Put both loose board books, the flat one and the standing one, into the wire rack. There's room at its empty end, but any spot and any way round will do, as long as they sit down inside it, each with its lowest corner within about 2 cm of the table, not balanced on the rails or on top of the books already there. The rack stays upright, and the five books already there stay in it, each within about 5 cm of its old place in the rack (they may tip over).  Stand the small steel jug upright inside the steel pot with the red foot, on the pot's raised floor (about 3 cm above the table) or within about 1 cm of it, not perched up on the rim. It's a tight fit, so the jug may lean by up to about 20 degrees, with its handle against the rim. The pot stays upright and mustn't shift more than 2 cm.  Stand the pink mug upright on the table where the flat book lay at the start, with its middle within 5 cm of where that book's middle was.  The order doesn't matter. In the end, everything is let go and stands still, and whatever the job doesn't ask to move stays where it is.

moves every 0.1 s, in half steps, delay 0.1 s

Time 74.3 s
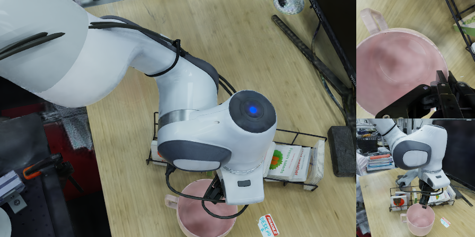C564 R529719314499600499564502577007e435583312

R503512501
R502512499
R503506497
R503504497
R503502497
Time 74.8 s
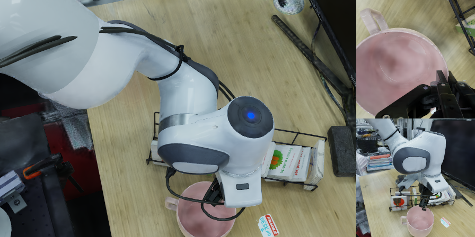C564 R529723314499600499564501577007e436585313

R504504499
R502506499
hold
hold
hold
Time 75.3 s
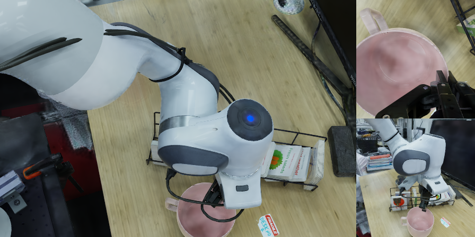C564 R529724314499600500564501577007e437585313

hold
hold
hold
hold
R497500497
R495500497
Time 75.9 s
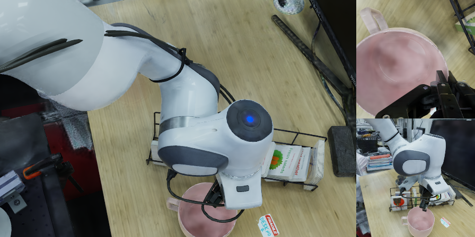C564 R530724314500600500564500577007e438585313

R495500497
R495500497500502500529
R495500497500502500529
R495500497500502500527
R498496501500502500518
R501494504500500500510
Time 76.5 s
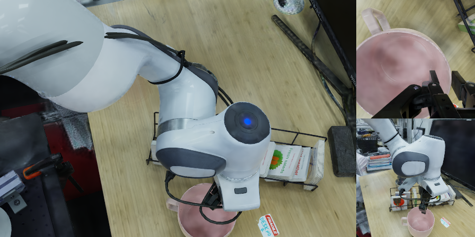C564 R529725313500600500564500577030e438585313

R501492504
R501492504
R501492504
R501492504
R501494504
R501494504
